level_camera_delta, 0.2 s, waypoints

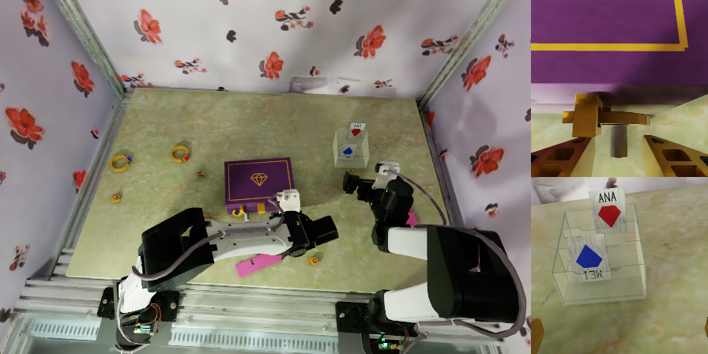R 317 712 386, 2 39 92, 100 8 -6, 101. L 66 755 272, -5 75 66, 100 -1 9, 30. Camera 784, 1 88 47, 100 -1 0

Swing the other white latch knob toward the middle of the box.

R500500500 L476518500497502502499
